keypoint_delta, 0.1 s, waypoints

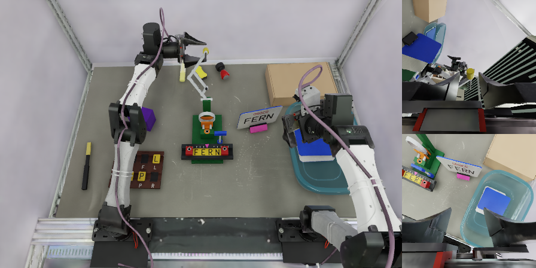R 278 760 437, -29 71 64, 91 -1 42, 89. L -19 688 718, 100 3 3, 1 -87 49, 51. Camera 959, -3 87 49, 100 4 0

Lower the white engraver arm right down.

R501500500494499497502499502 L503498500500504501501495504
